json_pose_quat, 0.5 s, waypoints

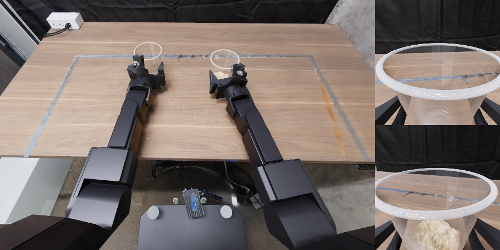R 685 -101 66, 96 27 2, 27 -96 0, 79. L 727 157 65, 99 -14 0, -14 -99 0, 79. Base. Camera 219 26 492, 50 0 -87, -1 -100 0
{"right": {"position": [0.685, -0.101, 0.066], "rotation": [0.098, -0.694, -0.094, -0.707], "gripper": 0.079}, "left": {"position": [0.727, 0.157, 0.065], "rotation": [0.050, 0.705, -0.048, 0.706], "gripper": 0.079}, "base": [0.000, 0.000, 0.000]}

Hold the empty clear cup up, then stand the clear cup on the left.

{"right": {"gripper": 0.076}, "left": {"position": [0.728, 0.164, 0.065], "rotation": [0.048, 0.705, -0.047, 0.706], "gripper": 0.075}}
